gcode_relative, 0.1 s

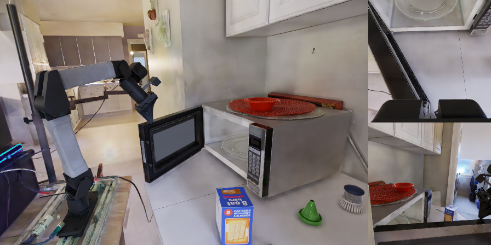R 253 204 306, 60 14 -79, 22 -98 -1, 0. Camera 295 -607 519, 12 95 -27, 99 -14 -5

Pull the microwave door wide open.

G91 G1 X-10.1 Y9.7 Z-0.1
